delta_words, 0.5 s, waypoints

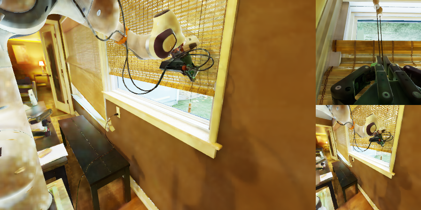R 183 94 749, 51 74 43, -65 0 76, 5. Camera 384, 0 30 95, 100 -2 0

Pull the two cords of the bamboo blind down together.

R right 2 down 62 away 3 tipnear 1 tipleft 1 close 5
